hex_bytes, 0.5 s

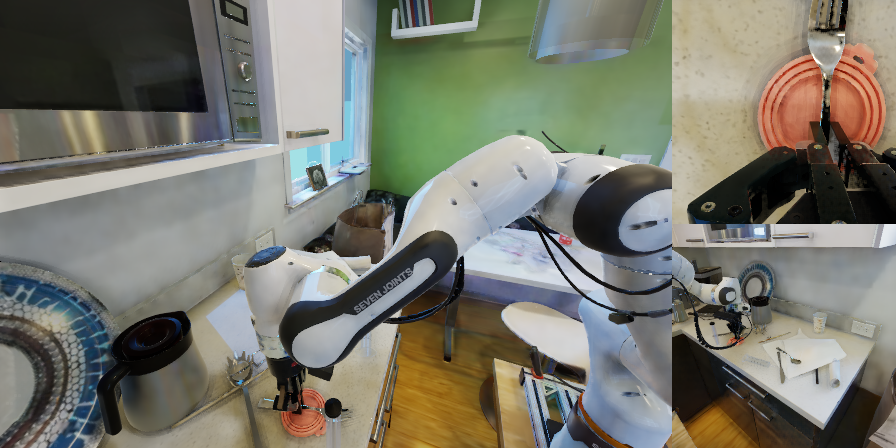R -81 545 380, 10 99 -2, -18 0 -98, 9. Camera 567, 0 36 93, 100 0 0

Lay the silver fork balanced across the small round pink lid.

7FF8057FE80D8007F3AE5
